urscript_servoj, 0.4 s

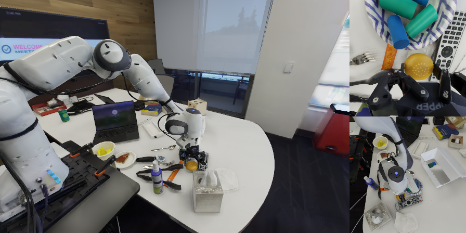R joints -12 65 -26 -95 44 149 95, 493 -392 32, -1 -2 -100, 35 -93 2, 71. Camera -55 -627 654, 75 47 -46, 52 -85 -2
servoj([-0.2081, 1.1286, -0.4517, -1.6517, 0.7658, 2.5947, 1.6570])
rq_move(49)

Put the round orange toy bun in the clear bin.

servoj([-0.0723, 0.9002, -0.5350, -1.8190, 0.7470, 2.5860, 1.6943])
rq_move(164)
